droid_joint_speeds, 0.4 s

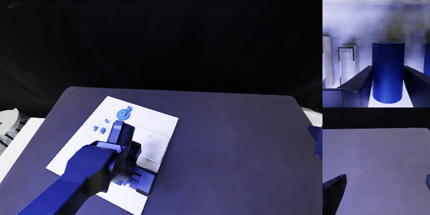R joints 0 70 73 -43 1 1, 354 -253 274, 77 -2 -64, -2 -100 0, 86. L joints -7 91 54 -44 2 10, 293 213 39, 17 -5 -98, -29 -96 0, 28. Camera 178 94 543, 62 6 -78, 8 -100 -2

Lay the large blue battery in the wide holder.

[0.00, 0.00, 0.00, 0.00, 0.00, 0.00, 0.00, 0.06, 0.01, 0.04, -0.03, 0.01, 0.06, 1.00]
